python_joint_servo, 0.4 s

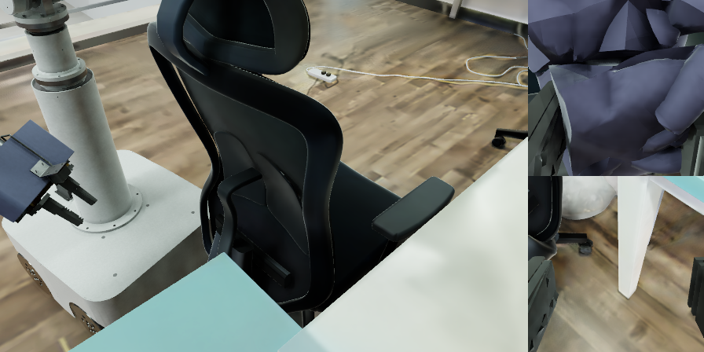R joints 9 26 3 -138 17 55 63, 374 -299 875, 63 34 -70, 48 -88 1, 41. L joints 106 91 -87 -104 43 -28 -27, 127 364 765, 85 -34 -41, -38 -93 0, 29. Camera 906 -510 1353, -46 62 -64, 80 60 0
right.servo_j([0.159, 0.454, 0.054, -2.401, 0.298, 0.958, 1.094])
right.gripper.move(0.041)
left.servo_j([1.857, 1.594, -1.520, -1.823, 0.745, -0.485, -0.470])
left.gripper.move(0.029)

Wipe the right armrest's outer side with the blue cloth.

left.servo_j([1.859, 1.578, -1.507, -1.848, 0.752, -0.447, -0.490])
left.gripper.move(0.000)
